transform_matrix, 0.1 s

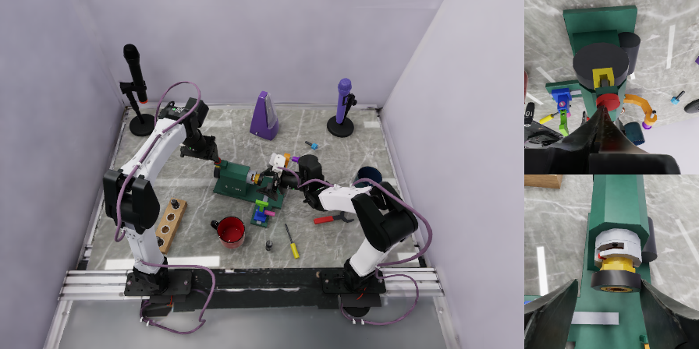R 314 -19 115, 28 92 -27, 96 -26 11, 65. L 359 142 180, 12 -13 -98, 95 -26 15, 0. Camera -165 17 978, 51 -4 -86, -2 -100 3
right matrix: -0.035 0.959 0.280 0.314 0.293 -0.258 0.921 -0.019 0.955 0.114 -0.272 0.115; gripper: 0.065
left matrix: 0.275 0.953 0.125 0.359 0.957 -0.260 -0.127 0.142 -0.088 0.154 -0.984 0.180; gripper: 0.000

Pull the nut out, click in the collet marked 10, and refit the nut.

right matrix: -0.041 0.953 0.301 0.324 0.294 -0.276 0.915 -0.015 0.955 0.126 -0.269 0.116
left matrix: 0.274 0.955 0.109 0.360 0.959 -0.262 -0.110 0.144 -0.077 0.135 -0.988 0.173
